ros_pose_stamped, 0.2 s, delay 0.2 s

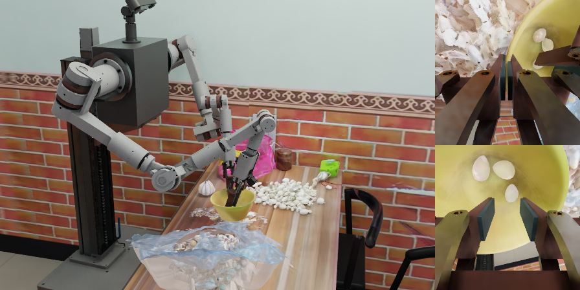R 457 -205 130, -30 -11 -95, -9 -98 15, 33. L 428 -131 135, 18 -32 -93, 47 -80 36, 2. Camera 942 -1678 904, -32 88 -34, 94 34 0
right_pose: {position: {x: 0.4571, y: -0.2053, z: 0.1304}, orientation: {x: 0.985, y: -0.057, z: -0.146, w: 0.066}}
right_gripper: {position: 0.0326}
left_pose: {position: {x: 0.4280, y: -0.1312, z: 0.1349}, orientation: {x: 0.949, y: 0.257, z: 0.046, w: 0.180}}
left_gripper: {position: 0.0019}

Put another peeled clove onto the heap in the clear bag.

right_pose: {position: {x: 0.4564, y: -0.2117, z: 0.1157}, orientation: {x: 0.985, y: -0.056, z: -0.146, w: 0.067}}
right_gripper: {position: 0.0328}
left_pose: {position: {x: 0.4303, y: -0.1308, z: 0.1386}, orientation: {x: 0.948, y: 0.258, z: 0.047, w: 0.182}}
left_gripper: {position: 0.0000}
